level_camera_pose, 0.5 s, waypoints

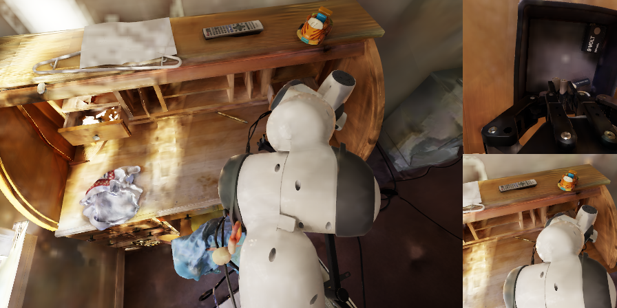R 295 755 505, -5 100 9, -29 -10 95, 19. Camera 1026, 0 87 49, 100 0 0
R574689376495600509471490595019

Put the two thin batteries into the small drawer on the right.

R575670379504596527424486563000
